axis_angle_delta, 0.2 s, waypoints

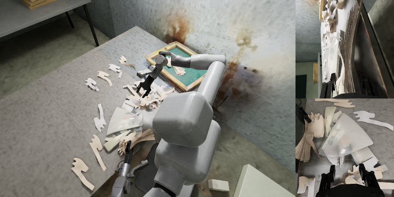R 368 -240 207, 22 71 -67, 95 -30 0, 51. L 279 49 42, 37 -88 -29, -32 18 -93, 51. Camera 48 234 1023, 27 -48 -84, -87 -49 0

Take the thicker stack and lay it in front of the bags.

right position: 0.0 0.0 0.0; gripper: 5.2
left position: -0.7 1.1 0.0; rotation: 0.41 0.71 0.57 0.1; gripper: 5.1
